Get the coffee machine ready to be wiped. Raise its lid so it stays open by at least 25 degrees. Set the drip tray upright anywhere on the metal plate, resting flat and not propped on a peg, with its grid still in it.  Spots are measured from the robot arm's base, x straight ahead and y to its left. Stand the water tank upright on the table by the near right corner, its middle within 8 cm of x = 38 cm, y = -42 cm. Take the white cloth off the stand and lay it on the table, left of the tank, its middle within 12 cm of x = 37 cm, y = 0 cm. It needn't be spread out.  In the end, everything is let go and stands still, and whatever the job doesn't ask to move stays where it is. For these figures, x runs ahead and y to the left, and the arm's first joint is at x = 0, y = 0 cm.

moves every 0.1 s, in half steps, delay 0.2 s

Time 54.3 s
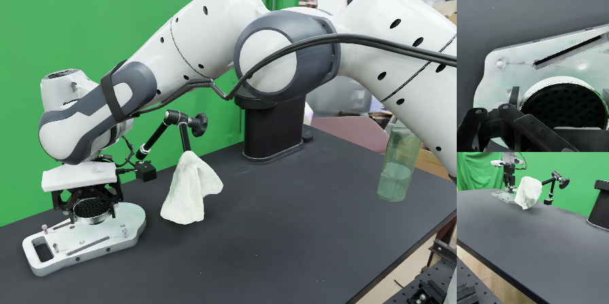C527 R423638422502600501403503478081e523528372

R481540506498496505490
R483536506498496505490
R484532503498496505490
R486532503498496505490
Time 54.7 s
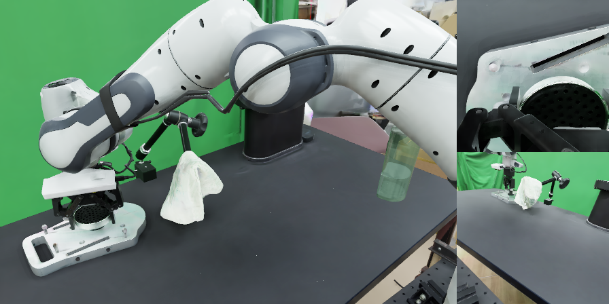C527 R423640422502600501402502478081e522531373

R486530503498496505490
R486530503498496505490
R486528503498496505490
R490522501
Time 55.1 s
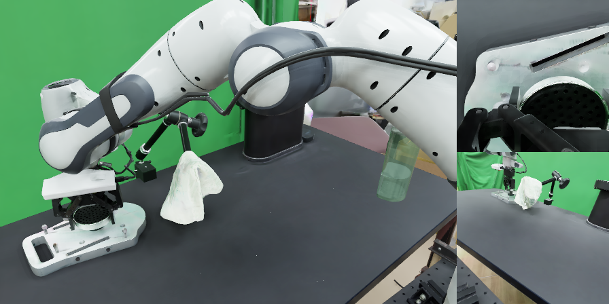C527 R422641422502600501403502477081e522532373

R491512499
R497506497
R501506496
R503506497
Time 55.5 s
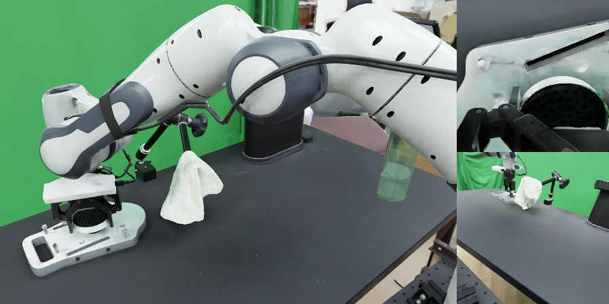C527 R420643423500600501403500476081e521534373

R503506497
R503506497
R503506497
R503506497500500500514
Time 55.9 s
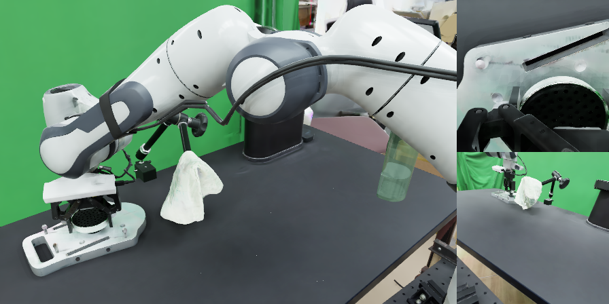C527 R420643423500600500403500476081e521534374

R503506497
R503506497
R503504497
R501496497
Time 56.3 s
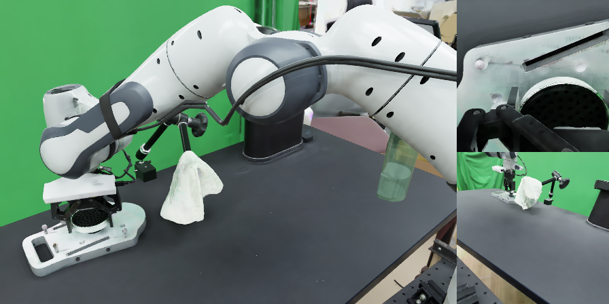C527 R420645423500600500403500476083e521535374

R502486499
R502484499
R502486499
R504486499
